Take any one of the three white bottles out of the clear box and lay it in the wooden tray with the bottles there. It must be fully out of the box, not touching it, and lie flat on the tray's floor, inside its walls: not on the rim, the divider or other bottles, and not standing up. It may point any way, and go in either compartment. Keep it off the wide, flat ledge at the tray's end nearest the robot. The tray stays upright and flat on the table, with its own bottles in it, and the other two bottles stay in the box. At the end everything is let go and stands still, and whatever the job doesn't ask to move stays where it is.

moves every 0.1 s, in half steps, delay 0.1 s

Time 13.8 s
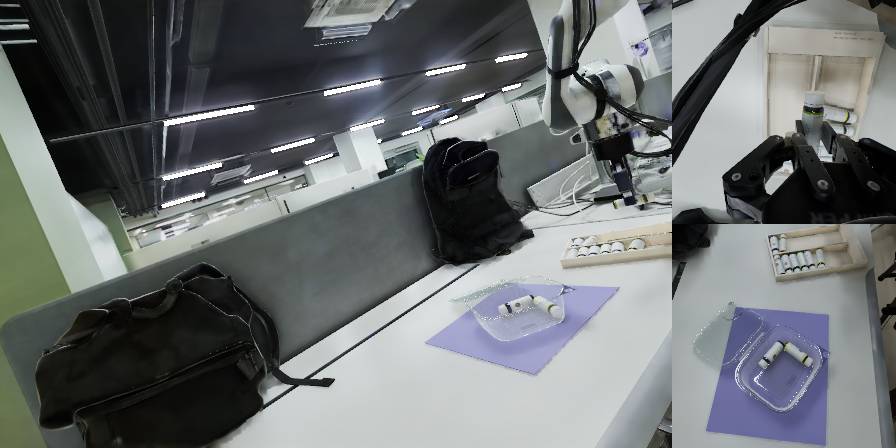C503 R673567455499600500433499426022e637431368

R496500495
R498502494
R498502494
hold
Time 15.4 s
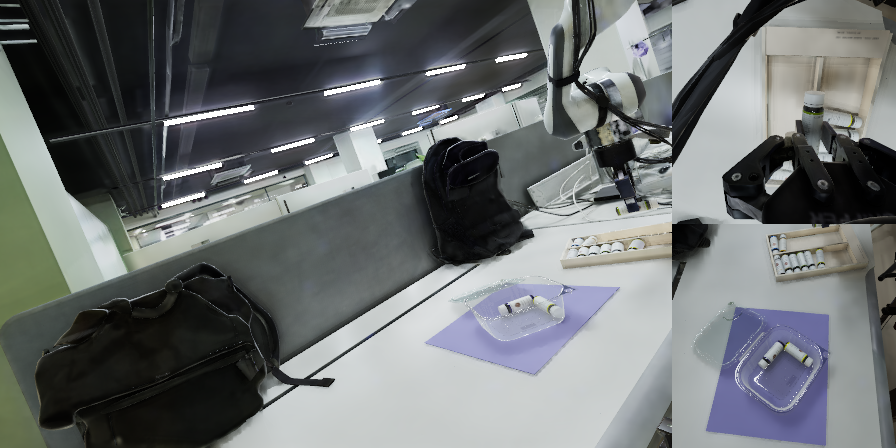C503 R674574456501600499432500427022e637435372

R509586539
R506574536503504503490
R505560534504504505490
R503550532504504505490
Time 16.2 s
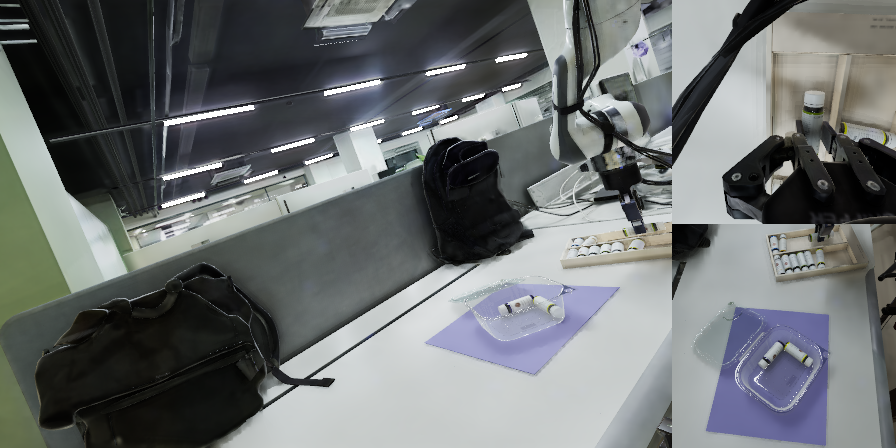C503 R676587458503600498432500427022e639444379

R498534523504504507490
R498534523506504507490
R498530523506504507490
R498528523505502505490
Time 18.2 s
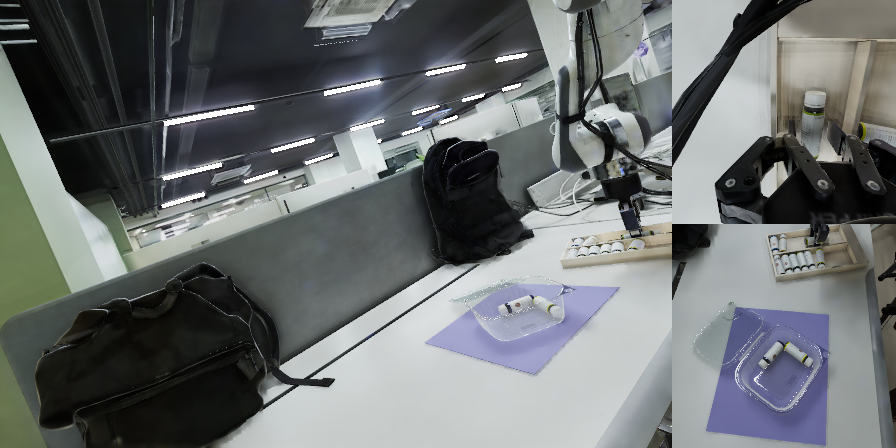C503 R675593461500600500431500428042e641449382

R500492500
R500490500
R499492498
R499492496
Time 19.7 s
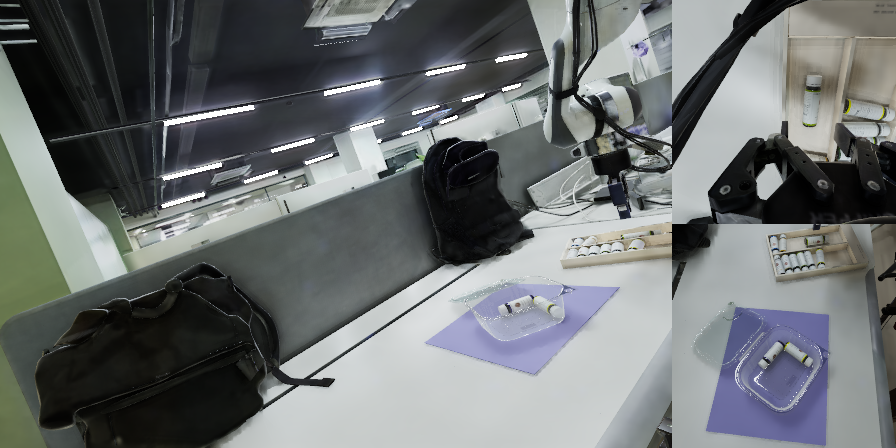C503 R675575464498600503431501428058e640439375

R500432471493500496520
R501462473493502496511
R501490475493502496500
R502504477493502496500
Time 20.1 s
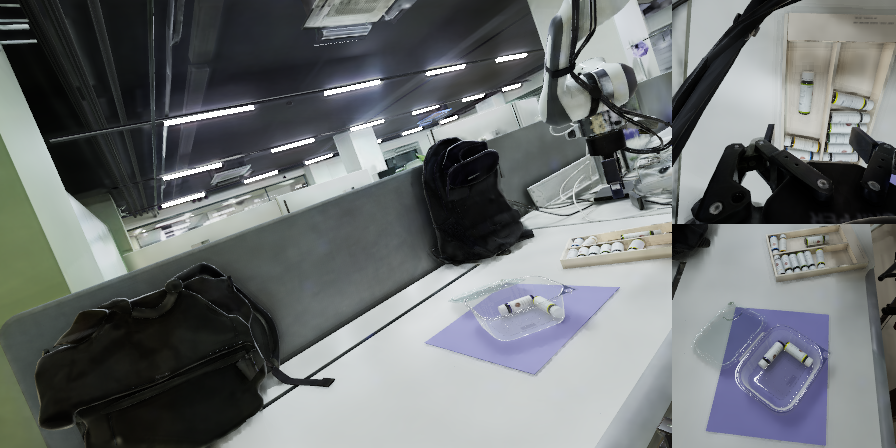C503 R675563464498600503431501427083e639433370

R502508479493502496500
R503504482492502494500
R503502487495502495500
R500498494
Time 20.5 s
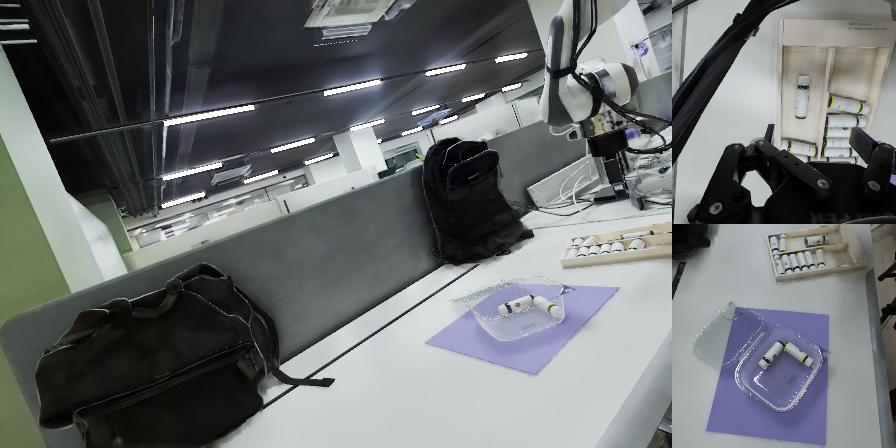C503 R675564462499600501431500427083e639433370

R499498496
hold
hold
hold
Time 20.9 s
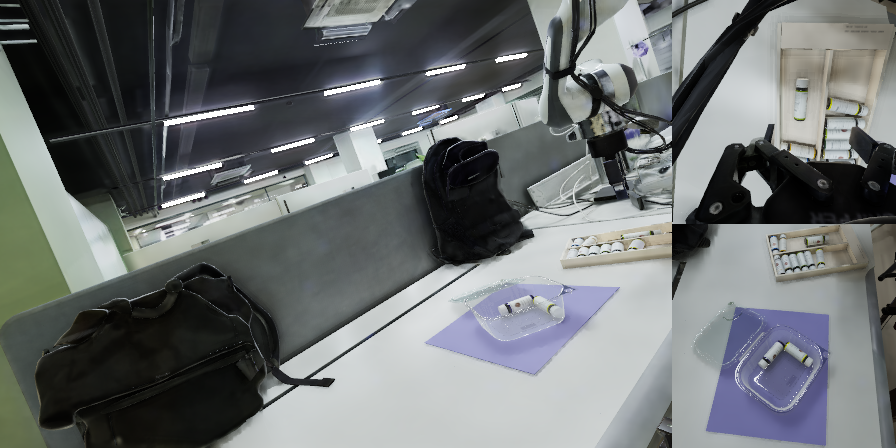C503 R675565461500600500431500428083e638433370

hold
hold
hold
hold
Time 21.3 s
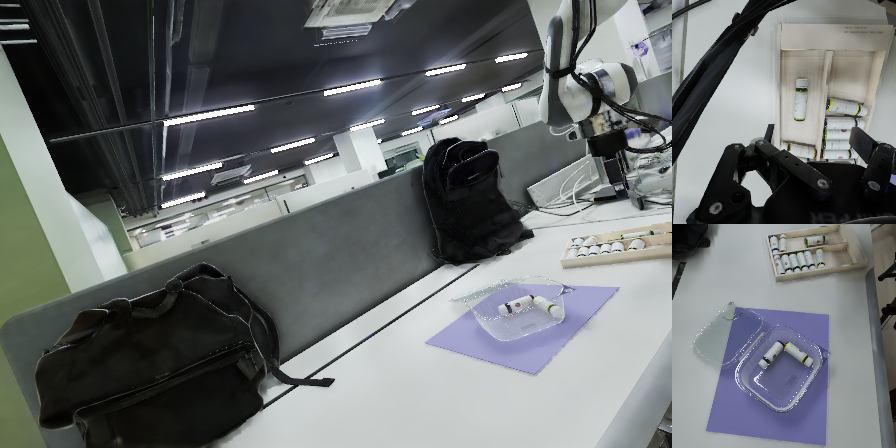C503 R675564461500600500431500428083e638432370

hold
hold
hold
hold
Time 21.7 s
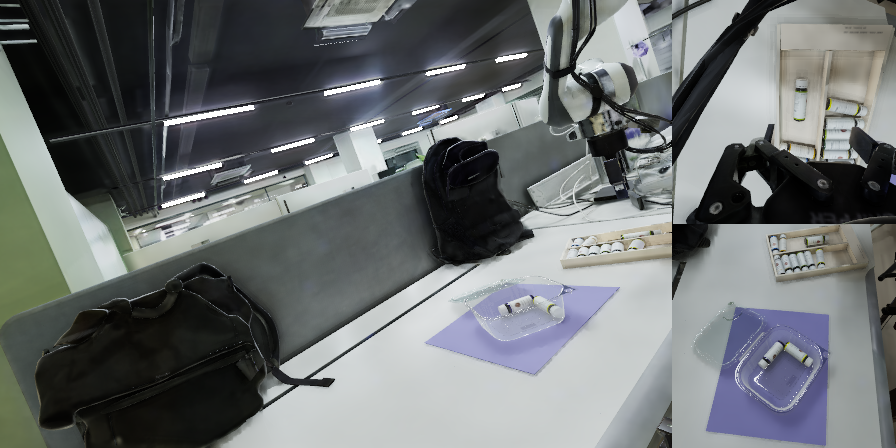C503 R675564461500600500431500428083e638432370

hold
hold
hold
hold
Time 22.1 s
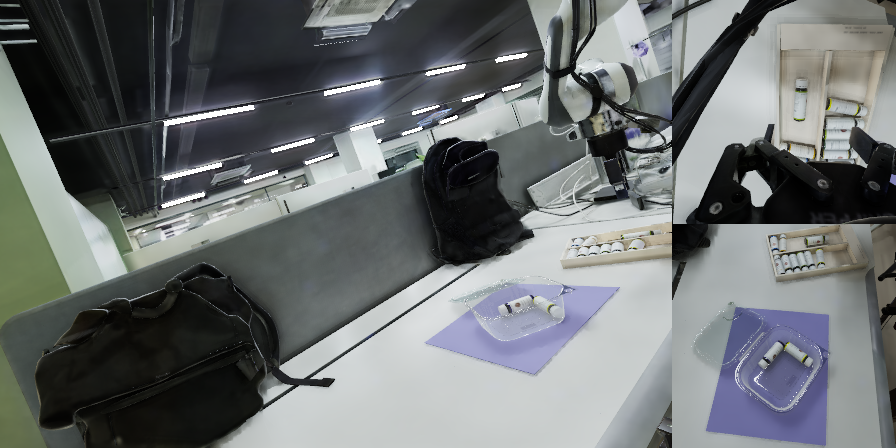C503 R675564461500600500431500428083e638432370

done
